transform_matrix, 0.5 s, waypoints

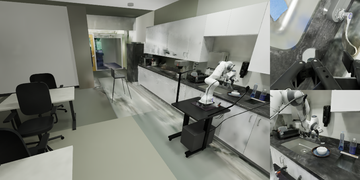R 733 53 131, 53 16 -83, 75 38 55, 46. Camera -1986 -1243 895, 42 84 -35, 90 -45 0
matrix: -0.403 0.746 0.530 0.733 0.912 0.376 0.164 0.053 -0.077 0.549 -0.832 0.131; gripper: 0.046

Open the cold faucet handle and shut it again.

matrix: -0.298 0.824 0.482 0.779 0.950 0.305 0.067 0.094 -0.092 0.478 -0.873 0.112
